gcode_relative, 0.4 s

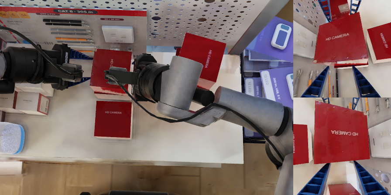R 433 35 152, 34 39 -86, 94 -6 34, 51. L 445 174 150, 20 -72 -67, -94 6 -34, 51. Camera 198 -8 994, 19 1 -98, 4 -100 0

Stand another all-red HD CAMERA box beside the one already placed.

T1 G91 G1 X-0.4 Y9.8 Z2.2 A0.0 B0.0 C0.0 S50.1
T2 G91 G1 X-1.9 Y-9.4 Z1.4 A0.0 B0.0 C0.0 S49.7
